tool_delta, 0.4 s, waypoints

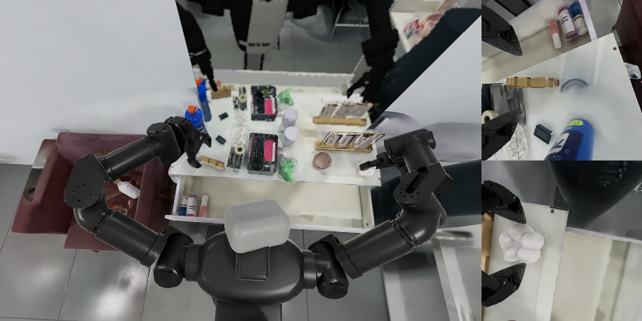R 601 978 331, -10 99 4, -99 -9 -13, 72. L -154 919 366, 24 97 -8, 35 -1 94, 92. Camera 1018, 0 93 36, 100 0 0

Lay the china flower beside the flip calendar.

R491471491511507490460 L500500500500500500499
